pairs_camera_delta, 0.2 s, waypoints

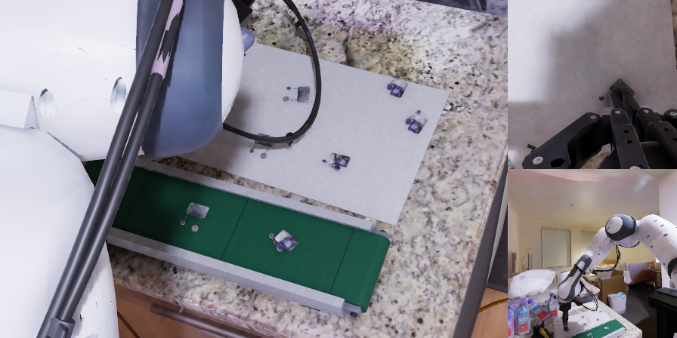R -98 -84 1072, 16 52 84, -61 72 -33, 8. Camera 863, -16 -52 -84

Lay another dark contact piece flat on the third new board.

position x=+2 y=+4 z=-1 rotation rx=-0.1 ry=+0.0 rz=-0.3 grip=-8
